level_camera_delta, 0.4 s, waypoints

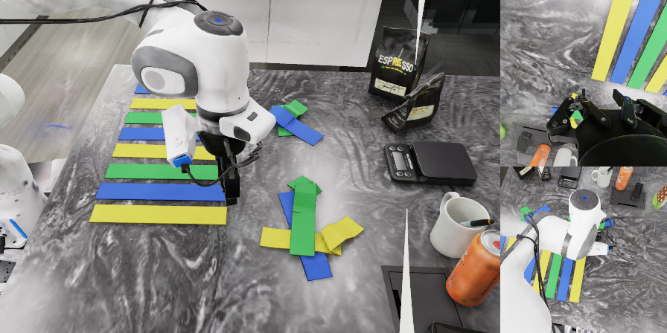R -37 613 565, 2 100 -1, -20 1 98, 67. Camera 711, 1 70 72, 100 -1 0

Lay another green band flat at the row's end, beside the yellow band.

R573500465498440499501
